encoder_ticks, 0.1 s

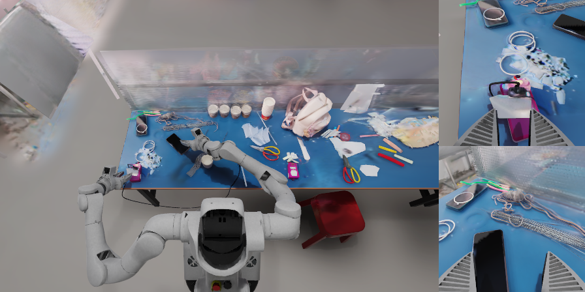R joints -11 -14 -58 -94 66 -46 -32, 596 209 109, 58 54 -61, 61 -78 -10, 91. L joints 94 39 -55 -119 -20 57 -50, 358 553 98, 61 -10 -79, -18 -98 -1, 42. Camera -125 -2 1328, 48 1 -88, 0 -100 -1
1926,1889,1392,973,2796,1530,1684,91,3117,2490,1423,692,1821,2702,1482,42

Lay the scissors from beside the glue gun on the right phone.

1875,1838,1451,881,2834,1495,1647,91,3117,2490,1423,692,1821,2702,1482,43
